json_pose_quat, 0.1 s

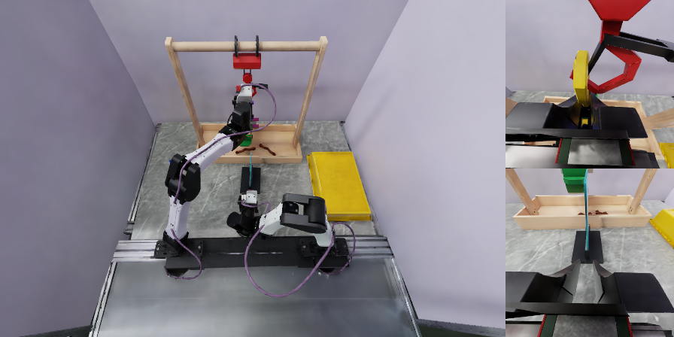R 223 11 82, 100 -6 -7, -6 -100 0, 28. L 562 33 316, 100 1 -2, 1 -100 1, 18. Camera -184 0 968, 53 -1 -85, -1 -100 0
{"right": {"position": [0.223, 0.011, 0.082], "rotation": [0.021, 0.732, -0.022, 0.681], "gripper": 0.028}, "left": {"position": [0.562, 0.033, 0.316], "rotation": [0.001, -0.712, -0.007, -0.702], "gripper": 0.018}}

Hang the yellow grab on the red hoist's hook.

{"left": {"position": [0.564, 0.020, 0.290], "rotation": [0.003, -0.718, -0.002, -0.696], "gripper": 0.000}}
